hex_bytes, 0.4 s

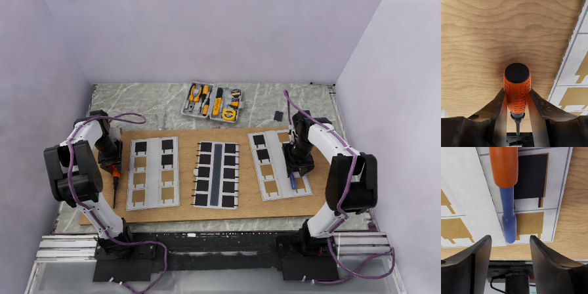R 294 899 417, -1 100 -1, 100 1 4, 44. L -376 925 434, -1 100 0, 99 1 14, 23. Camera 964, 2 86 50, 100 -2 0

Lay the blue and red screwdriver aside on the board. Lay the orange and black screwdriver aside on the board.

8017FE8098008008007CE8038098007FD807800DDA
